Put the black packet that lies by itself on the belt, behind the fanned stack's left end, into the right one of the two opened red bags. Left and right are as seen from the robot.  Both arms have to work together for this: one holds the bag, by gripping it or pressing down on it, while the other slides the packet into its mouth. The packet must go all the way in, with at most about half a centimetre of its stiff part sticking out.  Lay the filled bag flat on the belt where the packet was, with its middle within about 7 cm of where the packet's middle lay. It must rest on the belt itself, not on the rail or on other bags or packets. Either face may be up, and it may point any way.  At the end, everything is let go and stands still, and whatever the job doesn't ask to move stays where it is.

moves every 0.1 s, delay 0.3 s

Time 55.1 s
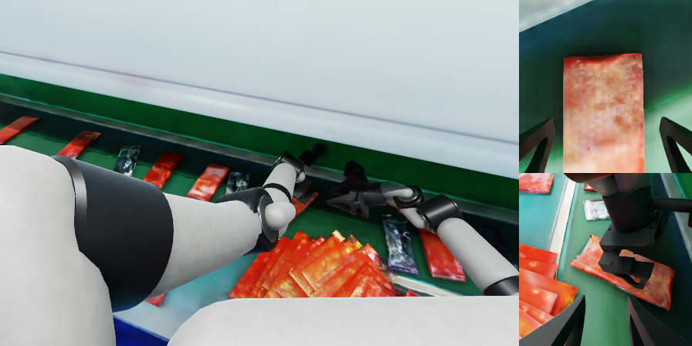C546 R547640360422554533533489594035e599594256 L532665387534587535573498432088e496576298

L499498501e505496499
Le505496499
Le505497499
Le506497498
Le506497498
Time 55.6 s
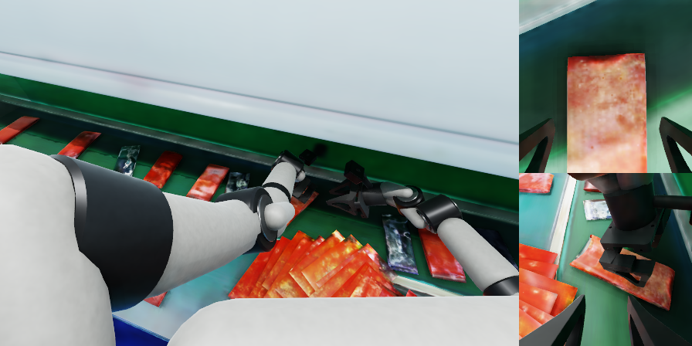C546 R547640360422554533533489594035e599594256 L532664387534587535574499432088e496576298

Le506497498
Le506497498
Le506496498
Le507496499
Le507496498
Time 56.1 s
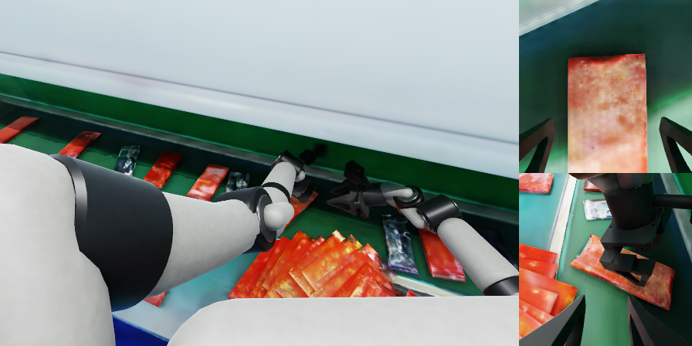C546 R547640360422554533533489594035e599594256 L532664387534587535573499432088e496576298

Le507496498
Le507496498
Le507496498
Le507496498
Le507496498
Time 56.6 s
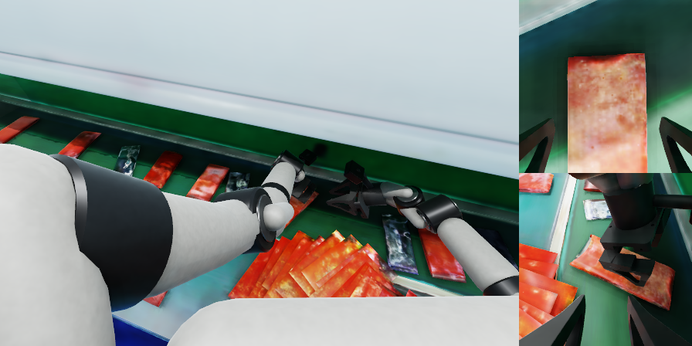C546 R547640360422554533533489594035e599594256 L532664387534587535573499432088e496576298

Le507496498
Le507496498
Le507496498
Le507496498
Le507496498
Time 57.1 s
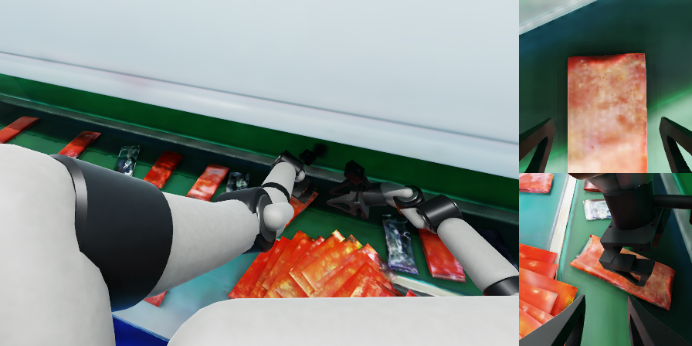C546 R547640360422554533533489594035e599594256 L532664387534587535573499432088e496576298

done
